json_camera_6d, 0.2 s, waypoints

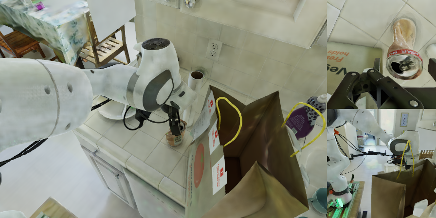R 50 58 752, 21 63 75, -1 -76 64, 73. Camera 756, 1 -64 -76
{"arm": {"position": [0.050, 0.058, 0.752], "rotation": [-0.979, 0.142, 0.148, -0.013, -0.764, 0.645], "gripper": 0.073}}

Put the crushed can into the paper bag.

{"arm": {"position": [0.055, 0.065, 0.753], "rotation": [-0.970, 0.190, 0.150, -0.050, -0.762, 0.646], "gripper": 0.074}}
